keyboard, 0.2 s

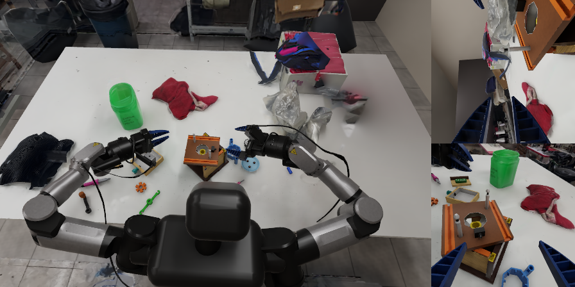R 73 837 572, -81 38 44, 41 -16 90, 96. L -214 832 597, 81 21 54, -16 98 -14, 27. Camera 1051, 0 83 55, 100 0 0

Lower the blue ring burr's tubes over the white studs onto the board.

R> d9 f3 w7 e2 j1
